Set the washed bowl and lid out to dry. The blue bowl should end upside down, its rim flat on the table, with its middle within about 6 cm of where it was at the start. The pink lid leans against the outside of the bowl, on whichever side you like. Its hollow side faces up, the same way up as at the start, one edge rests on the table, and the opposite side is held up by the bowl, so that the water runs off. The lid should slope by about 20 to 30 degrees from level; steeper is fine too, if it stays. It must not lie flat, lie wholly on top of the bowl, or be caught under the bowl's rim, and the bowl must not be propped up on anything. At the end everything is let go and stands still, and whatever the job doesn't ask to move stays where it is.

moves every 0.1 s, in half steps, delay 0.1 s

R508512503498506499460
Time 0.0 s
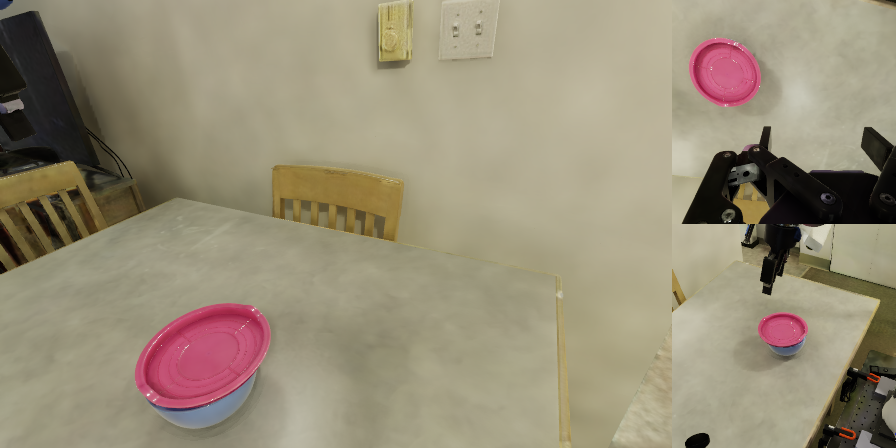C527 R410519341499599516405494531088e357440224

R515524505496512499460
R533556514492528497460
R554586521487540495460
R577622529481556493469
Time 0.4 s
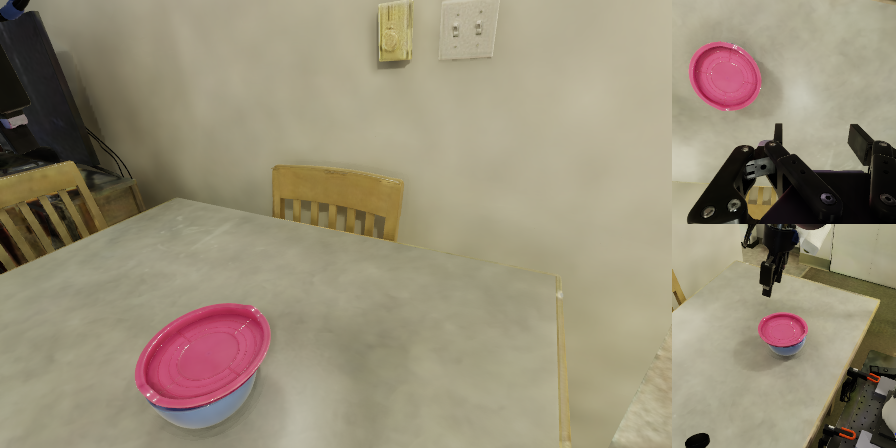C527 R412522341499599515407494537062e358440227

R589646535477566492479
R597660543475572491488
R601662546474576491500
R603660551475576491500
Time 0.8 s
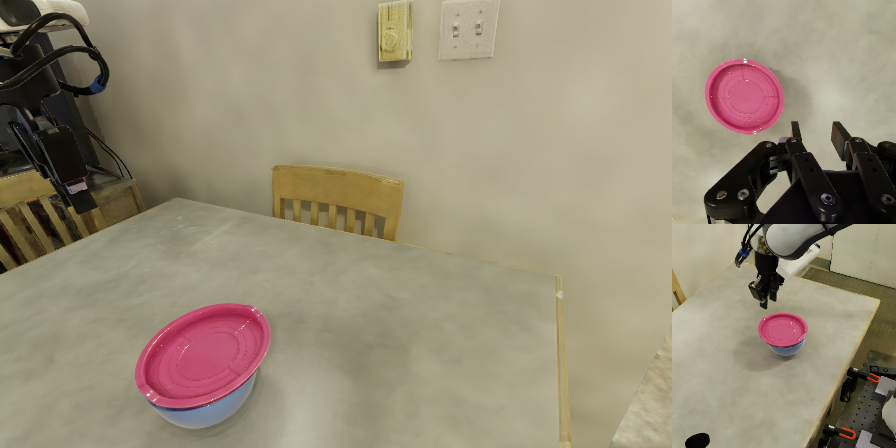C527 R423542344505600504424501565036e364437244

R605656556475576493500
R599644556477570494500
R593632554479566493500
R575600547485550495500
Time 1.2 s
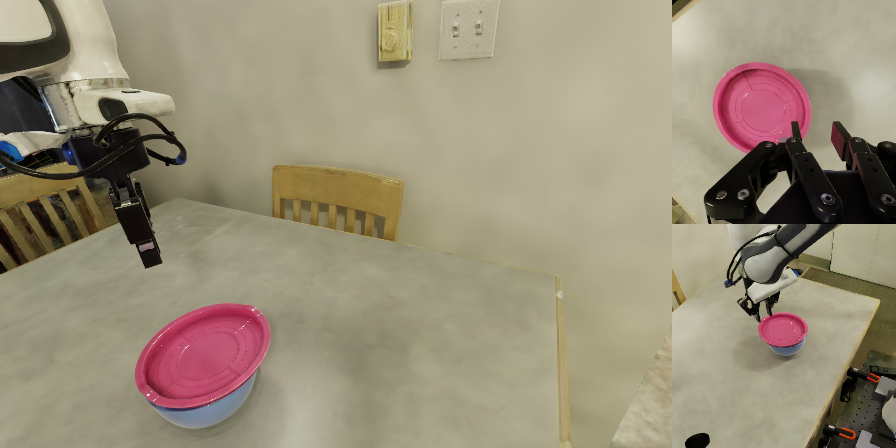C527 R435565349506599489452513587036e378440266

R559572538489538494500
R540538525493522495500
R529512514496514494500
R519496507498508495500
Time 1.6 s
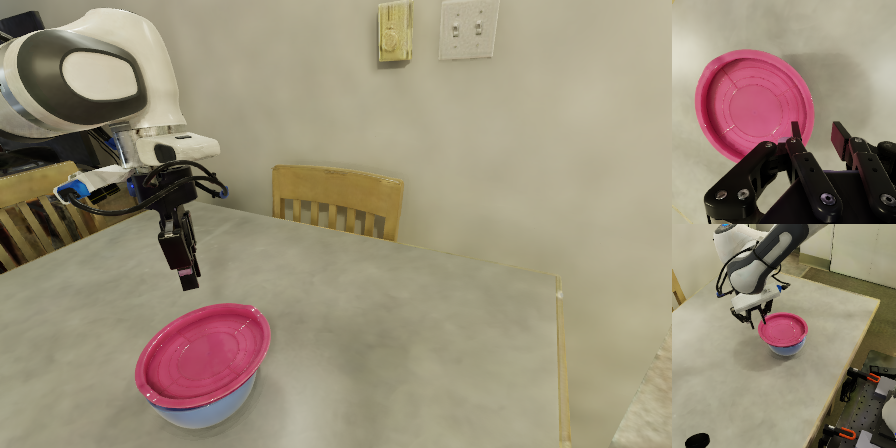C527 R442578354504598483469518593036e388446280

R512490502497504497500
R509490499
R508492496
R506494494
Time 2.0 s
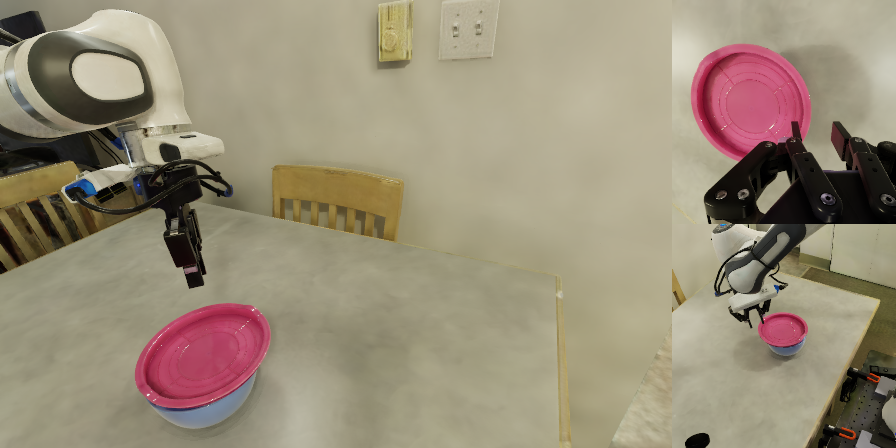C527 R444577355505598483470518594036e388447281

R504496495
R501498496
hold
hold
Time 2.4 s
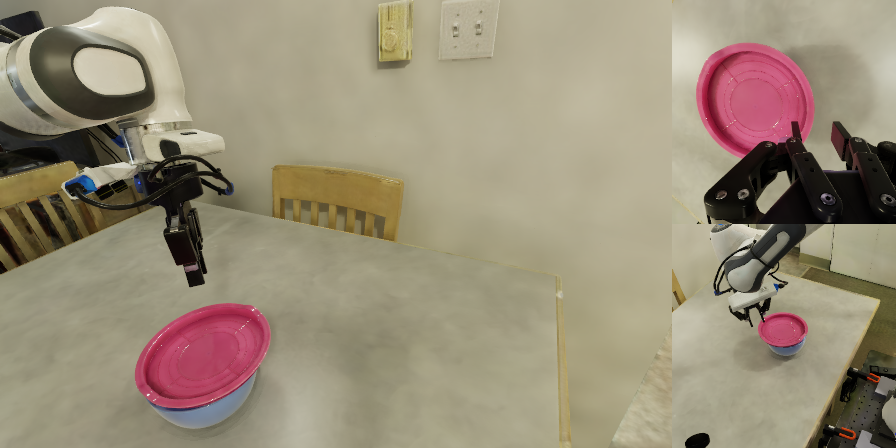C527 R444576355506598482471519594036e388447281

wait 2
R501514498
R501524498
R504550495
R504572495
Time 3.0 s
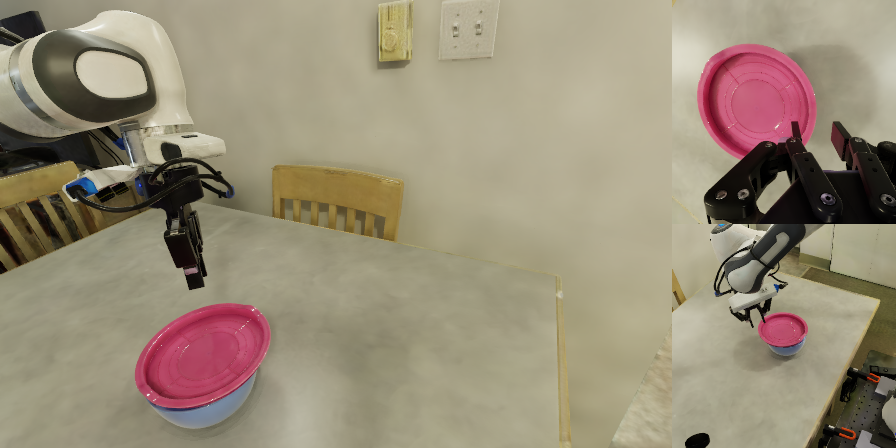C527 R444578354505598480471520593036e389448281

R507574498
R505572498
R505556498505500498500
R503544499507500498500
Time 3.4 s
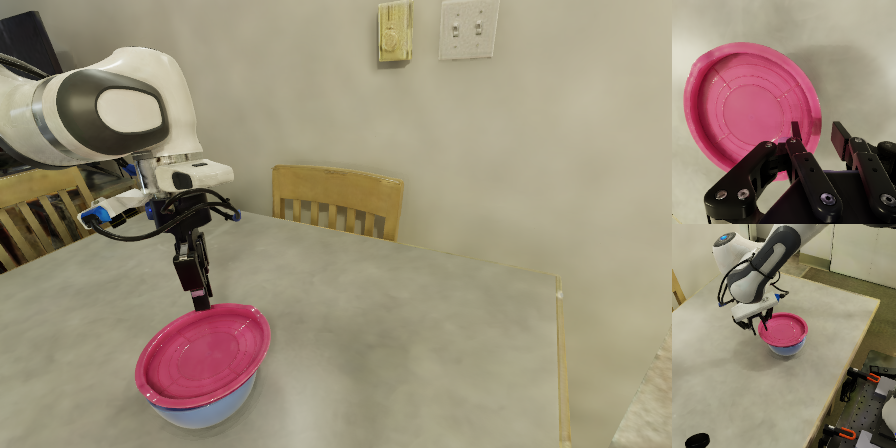C527 R445587352505598479471522593036e392451285

R502526501508500496500
R501514503508500496500
R499506502508500496500
R497502501507500498500
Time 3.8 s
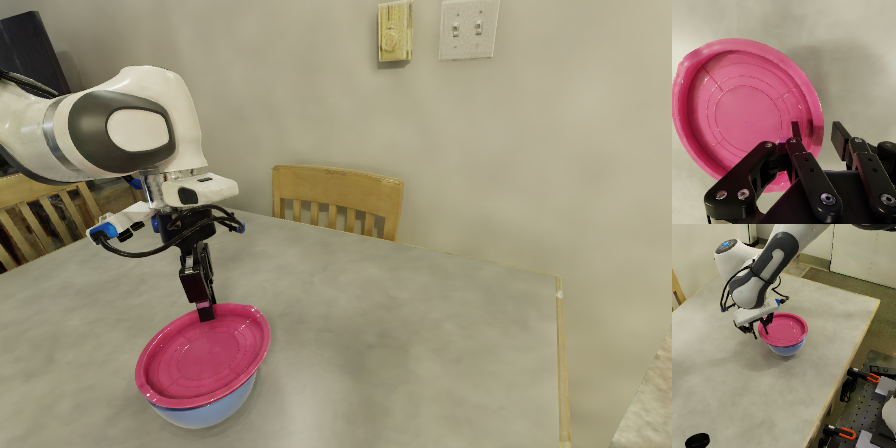C527 R445591352505598479471522593036e393453287

R497502501507498498500
R497502501507498498500
R496502499505498498464
R497500497503500499464
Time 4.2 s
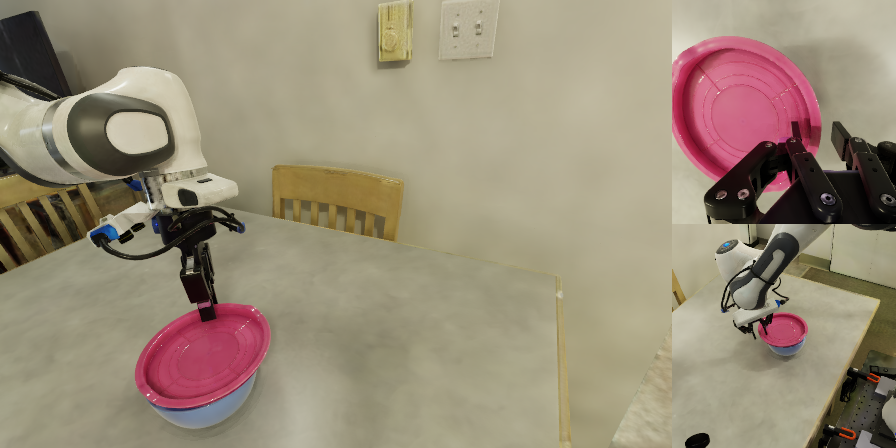C527 R445592353505598481471520594035e393453287

R498496495501500498466
R499492497500500500476
R498492499500500500485
R498494499500500500489
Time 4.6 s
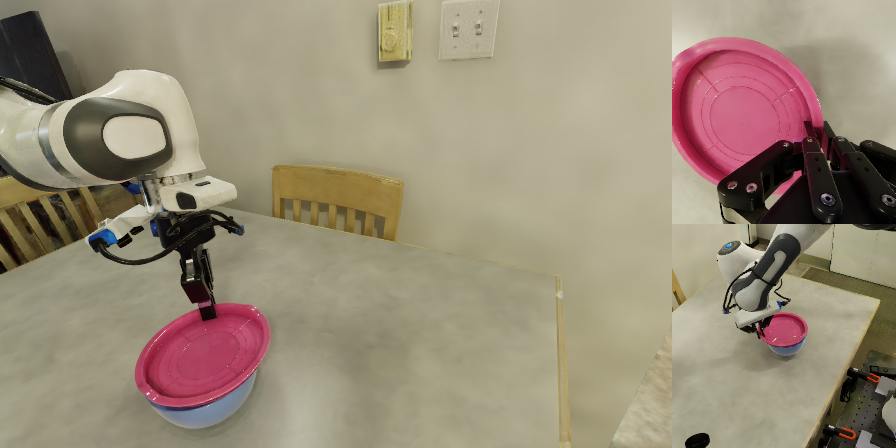C527 R445592352506598481471519594011e393452287

R498496499500500500489
R498498499500500500489
hold
hold
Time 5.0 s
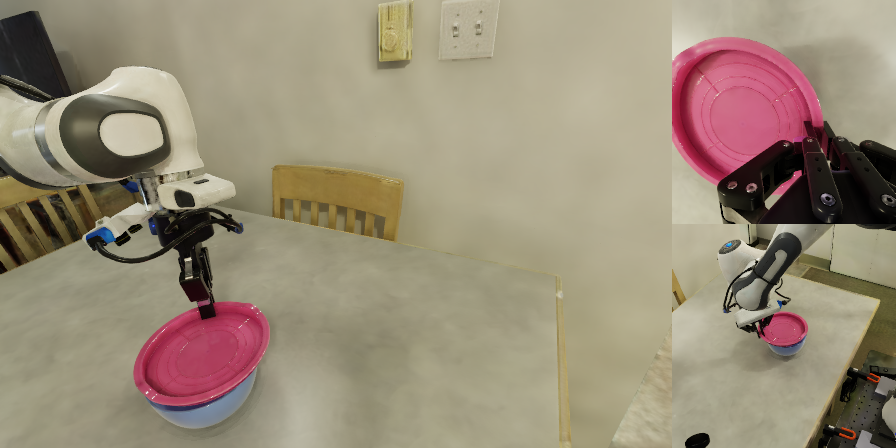C527 R445591352506598482471519594011e393452286

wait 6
R499488502
R500476500
R487460519
R474446538
R446456574
R424470609
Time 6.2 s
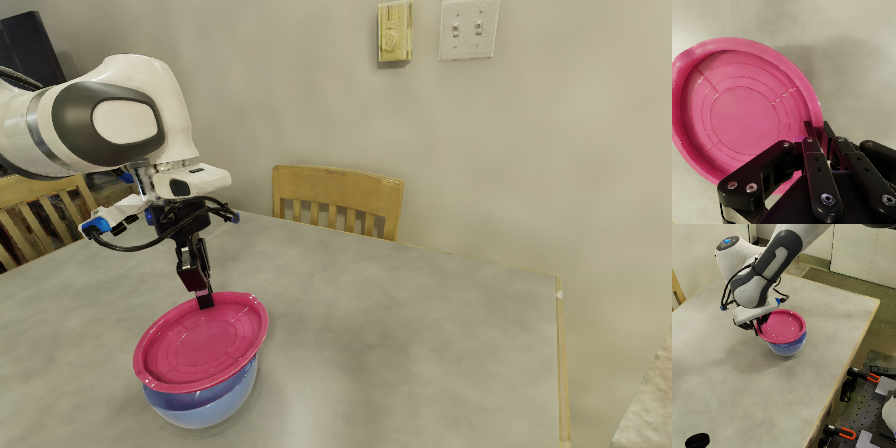C527 R444587355507598483470518594011e391451286

R406488635496502505490
R402504648496502505490
R408518654494504506490
R414528656494504506490
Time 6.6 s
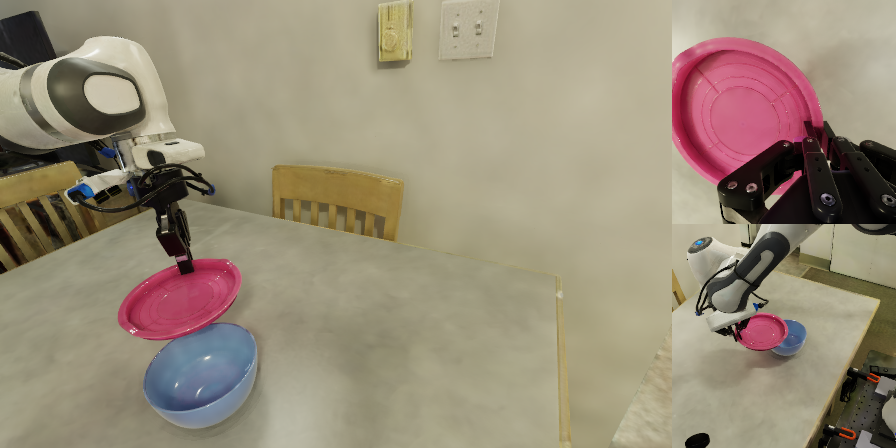C527 R430582373509598484469518594011e387452290

R434570629494504506490
R452610606494504506490
R475634565494506506490
R493642538494506506490
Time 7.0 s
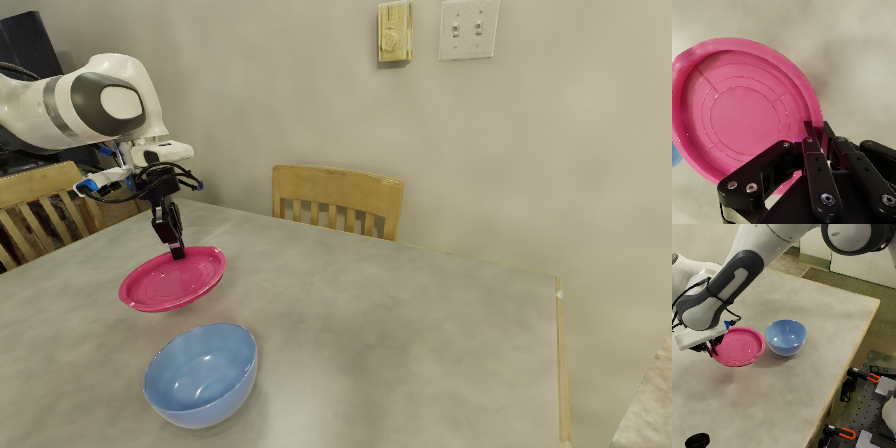C527 R418591390508598483469519593011e386463303

R506616525496504505490
R511588523
R512560521
R507542522
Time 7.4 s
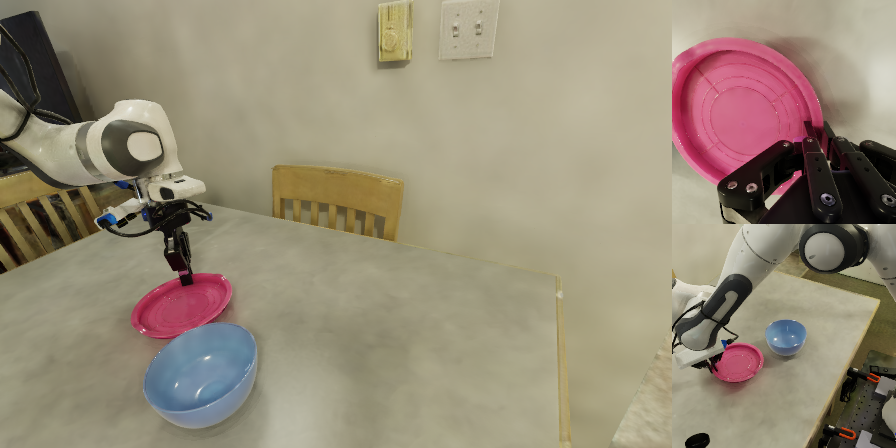C527 R418605391506598481470520593011e388471309

R506528519
R505522517
R505518515
R504518514
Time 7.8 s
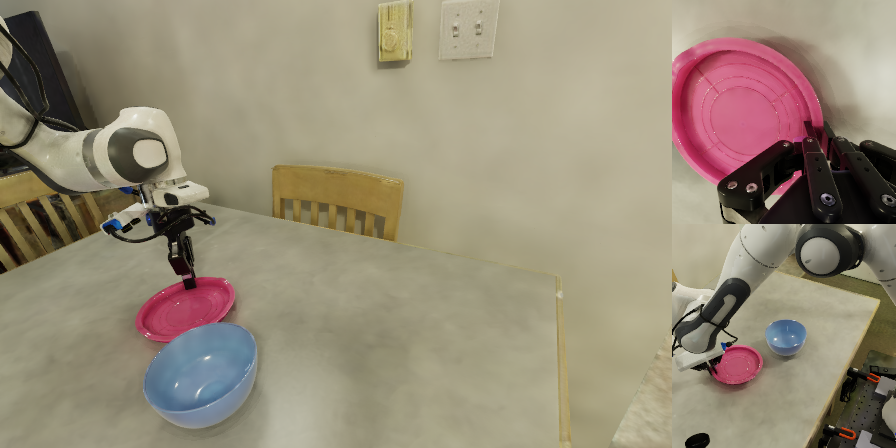C527 R418607392506598481470520593011e389473311

R504516512500502500519
R502512507500502500519
R501508504500502500519
R499502502500500500511
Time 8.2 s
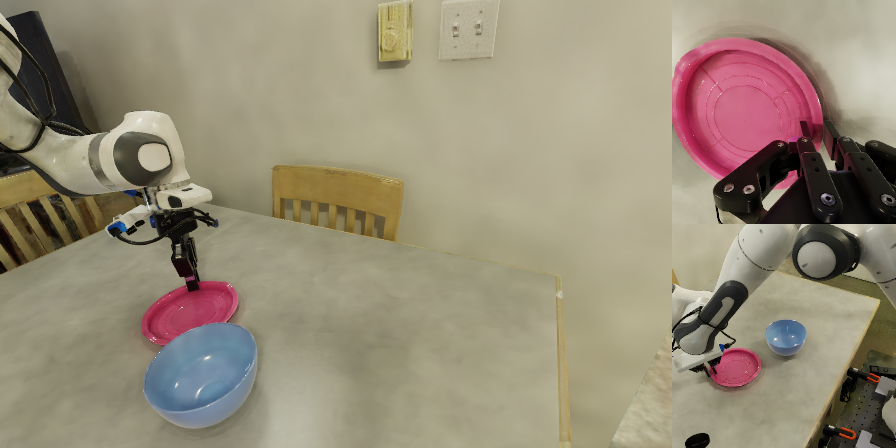C527 R419609393506598481471520594023e389475312

hold
R499496497
R499496497
R499496496
R499496496
R499496496
R499496496
R498496495
R498496495
R498496495
R498498495
R498498495
R499498496
R499498496
R499498496
R499498496
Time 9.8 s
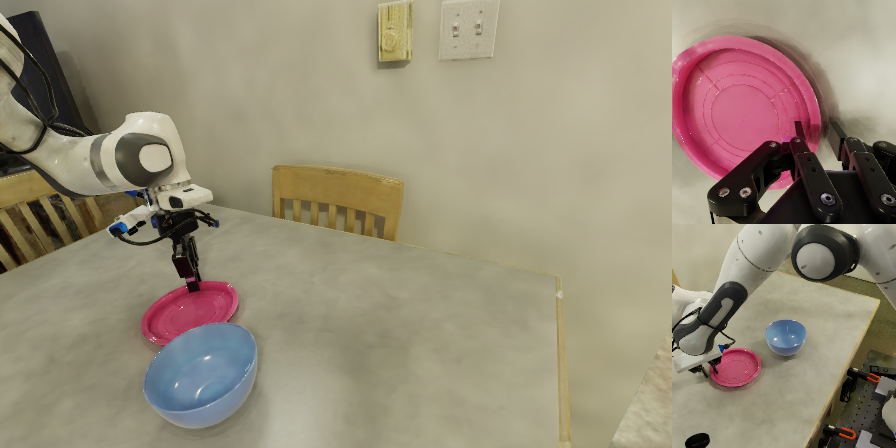C527 R419609394506598481471520594030e389475312

hold
hold
hold
hold
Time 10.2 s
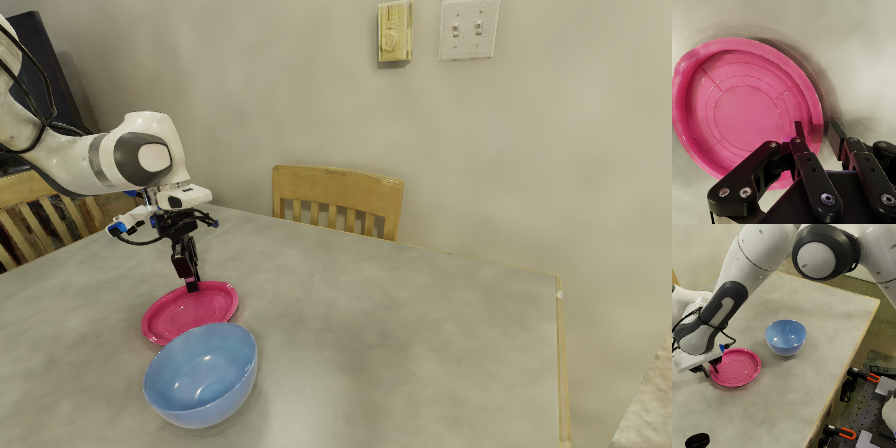C527 R419609393506598481471520594030e389475312

hold
R499490504502500501506
R498478506502500501506
R504446499502502494505
R509418493503504486500
R526390462503510467500
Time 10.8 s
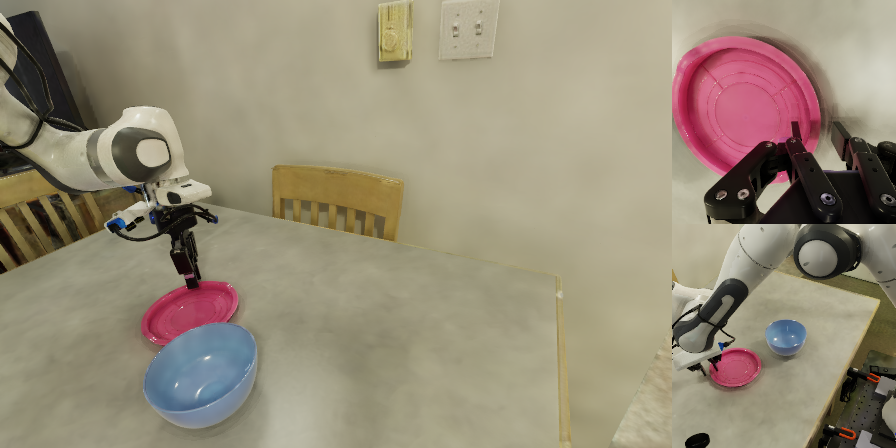C527 R419606394507598483471519594036e388472311

R540370434503516450500
R557376399505520432500
R566390379508524422500
R572426366510526417500
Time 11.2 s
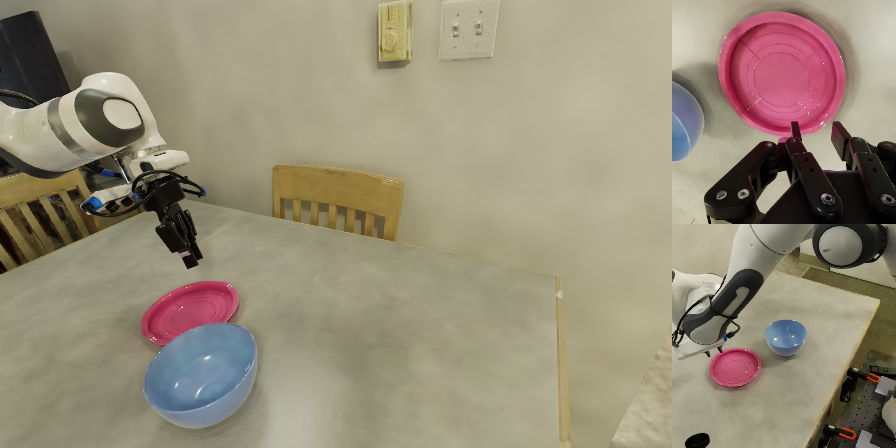C527 R427589387530594483483523596036e381461303

R575460363515524416500
R579486365515524414500
R582498370515522414500
R578500385515520421500
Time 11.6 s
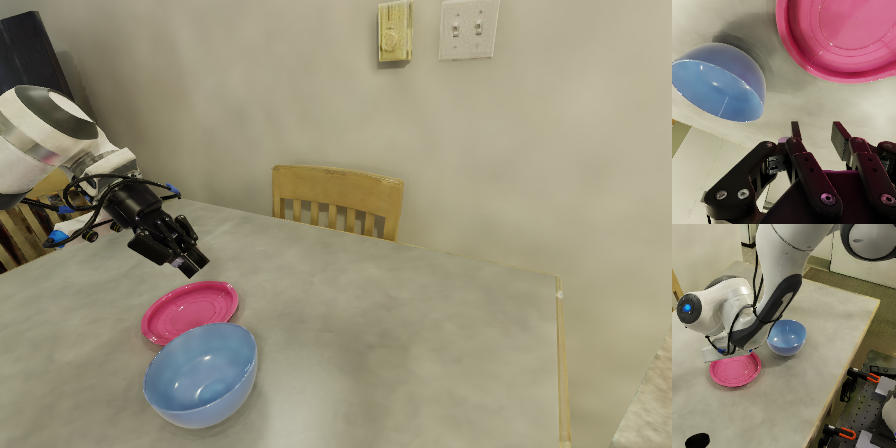C527 R440582366564574479506522597036e372453296

R575492401512518424500
R560490438510512440500
R548490466508508452500
R531490496505502468500
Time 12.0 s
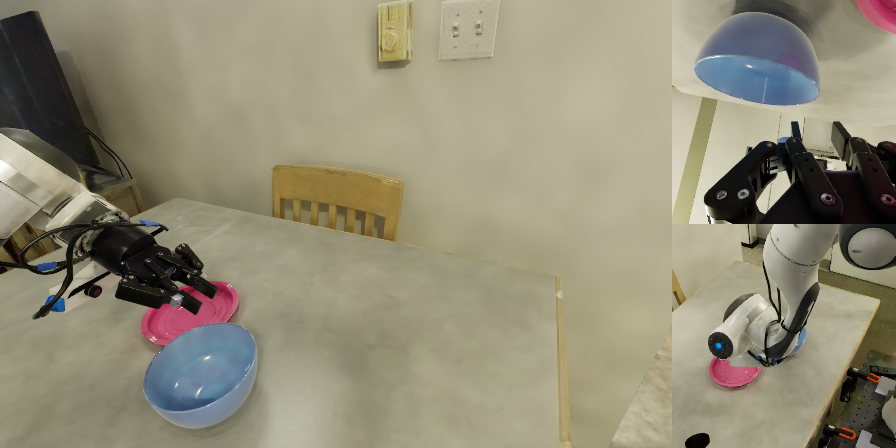C527 R449582347583550474524512596036e369454297

R521490514503498478500
R515490522503496486500
R512488525502496488500
R512488525502496488500
